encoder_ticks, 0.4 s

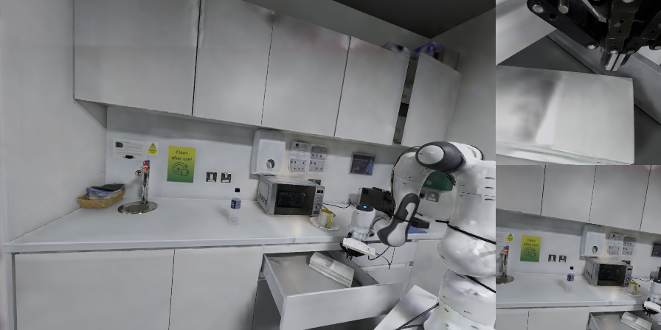R joints -15 5 -2 -159 -66 173 109, 385 -73 -86, 17 -19 -97, -87 -50 -5, 0. Camera -28 909 466, 86 -50 -10, -49 -86 11
1876,2107,2027,238,1299,4012,3283,0

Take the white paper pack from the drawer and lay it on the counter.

1888,2284,1957,394,1020,4093,3530,0
